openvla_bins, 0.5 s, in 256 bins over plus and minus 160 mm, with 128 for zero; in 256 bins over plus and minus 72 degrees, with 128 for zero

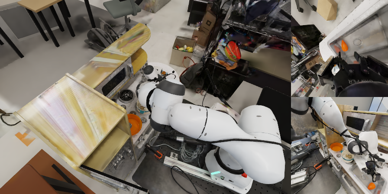R 119 -95 1277, 30 22 93, -87 46 17, 58. Camera 1027, 0 -57 -82

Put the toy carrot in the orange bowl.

142 137 171 128 128 128 155
